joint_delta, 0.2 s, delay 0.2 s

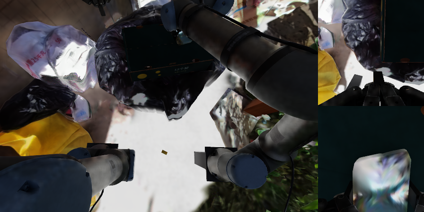R joints -61 -113 -87 -67 94 1, 617 -87 595, 0 9 -100, 47 -88 -8, 72. L joints -90 -89 -76 -105 95 -15, 474 194 857, 0 8 -100, 24 -97 -8, 0. Camera 72 -2 1202, 27 3 -96, 3 -100 -2

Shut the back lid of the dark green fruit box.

R509497496506499510460
